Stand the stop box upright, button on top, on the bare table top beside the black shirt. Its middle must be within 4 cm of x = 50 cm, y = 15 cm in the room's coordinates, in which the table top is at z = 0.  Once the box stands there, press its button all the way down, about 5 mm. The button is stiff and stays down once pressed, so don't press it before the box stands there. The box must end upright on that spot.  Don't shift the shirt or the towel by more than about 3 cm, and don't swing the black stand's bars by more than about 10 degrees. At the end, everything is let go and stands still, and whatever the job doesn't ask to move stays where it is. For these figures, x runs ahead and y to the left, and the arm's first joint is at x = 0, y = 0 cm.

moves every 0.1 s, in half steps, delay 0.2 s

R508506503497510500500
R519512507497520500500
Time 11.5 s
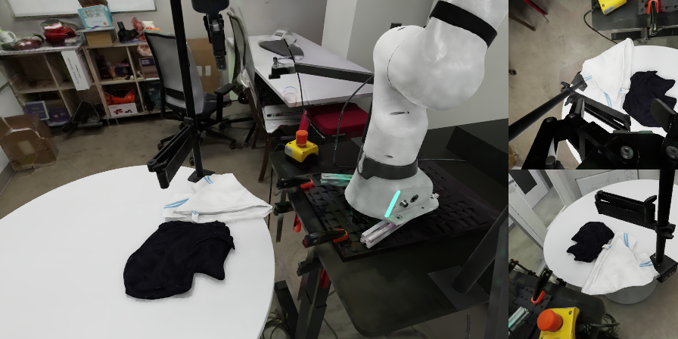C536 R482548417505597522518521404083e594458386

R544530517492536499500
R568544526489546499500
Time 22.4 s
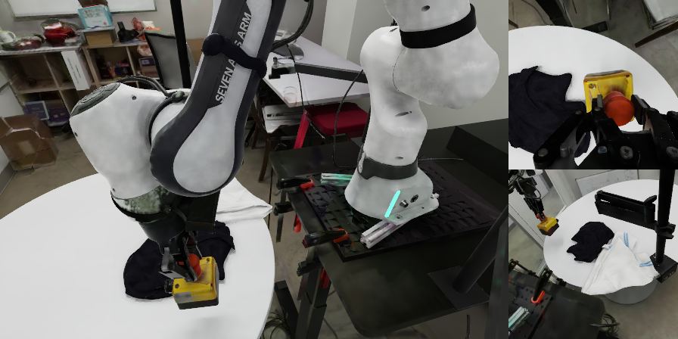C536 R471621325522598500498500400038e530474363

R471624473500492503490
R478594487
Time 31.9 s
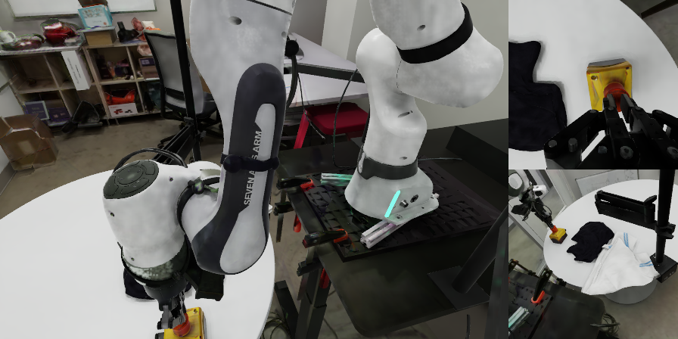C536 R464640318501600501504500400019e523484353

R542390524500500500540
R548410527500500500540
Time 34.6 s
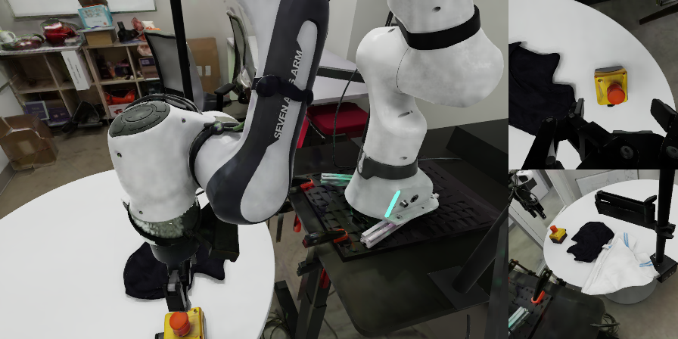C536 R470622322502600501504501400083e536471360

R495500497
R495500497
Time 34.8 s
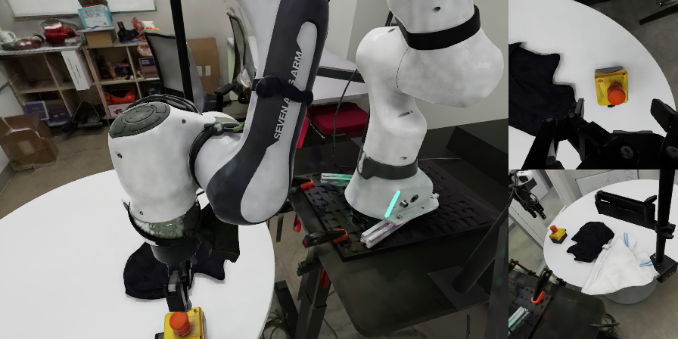C536 R470622322502600501504501400083e536471360

R496500498
hold
hold
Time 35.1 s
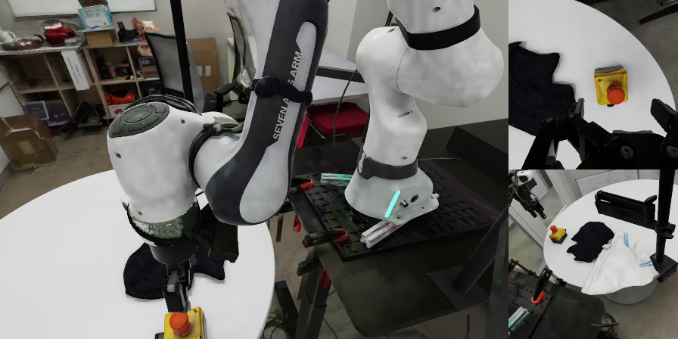C536 R470622322502600501504501400083e536471360

hold
hold
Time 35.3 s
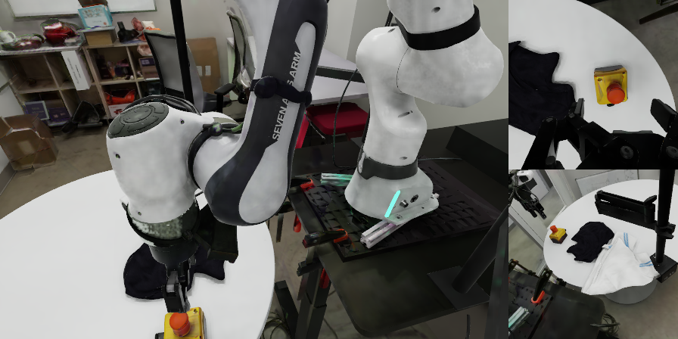C536 R470622322502600501504501400083e536471360

hold
hold
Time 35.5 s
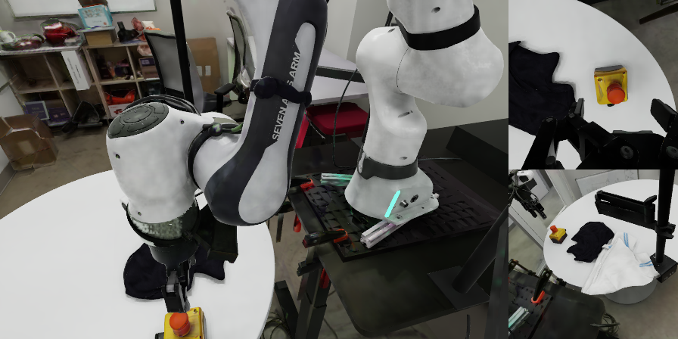C536 R470622322502600501504501400083e536471360

hold
hold
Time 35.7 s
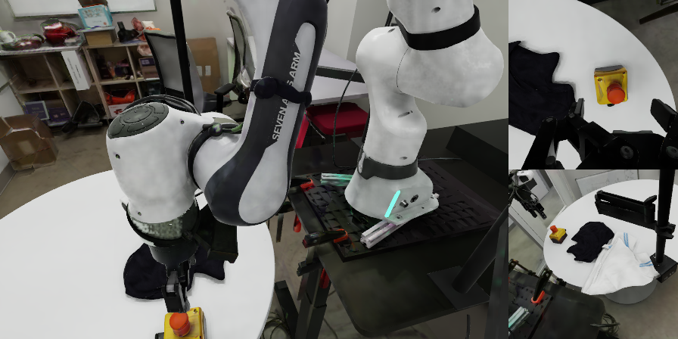C536 R470622322502600501504501400083e536471360

hold
hold
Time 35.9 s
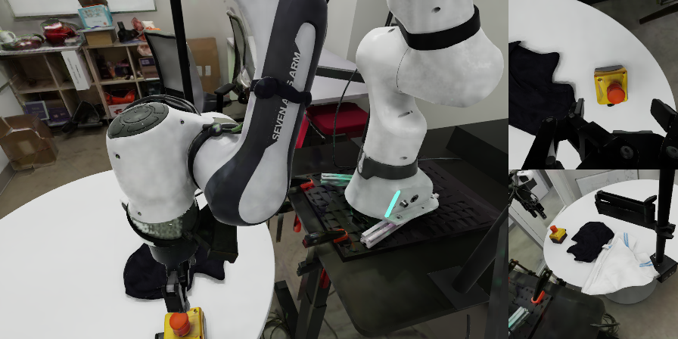C536 R470622322502600501504501400083e536471360

hold
hold
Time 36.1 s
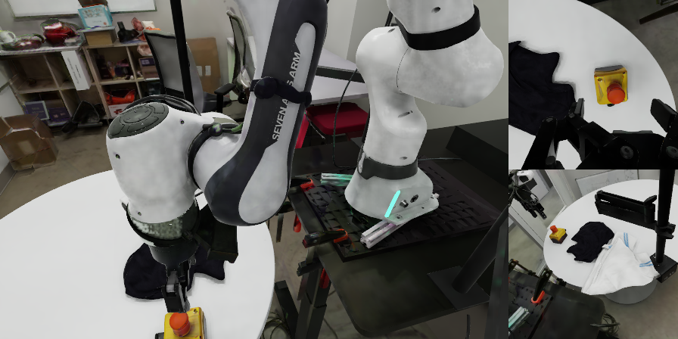C536 R470622322502600501504501400083e536471360

hold
hold
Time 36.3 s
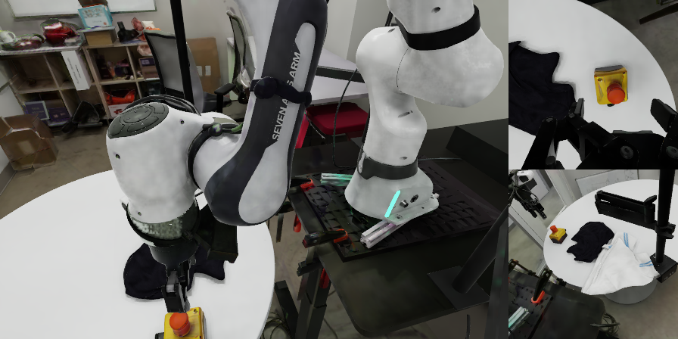C536 R470622322502600501504501400083e536471360

done
